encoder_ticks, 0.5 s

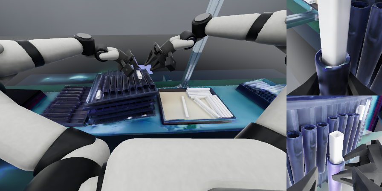R joints 42 160 80 -91 21 -62 -20, 478 31 370, -5 71 -70, -18 68 71, 40. L joints 43 134 72 -107 19 -40 -31, 529 99 327, 31 -63 -71, -19 69 -70, 29. Torso joints 685. Base. Camera 62 59 597, 69 0 -72, 0 -100 0
2528,3864,2953,1018,2282,1339,1826,40,2535,3578,2872,827,2261,1590,1697,29,685,0,0,2048

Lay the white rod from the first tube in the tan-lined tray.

2544,3883,2976,1005,2266,1380,1834,40,2534,3578,2873,827,2261,1590,1697,17,685,0,0,2048
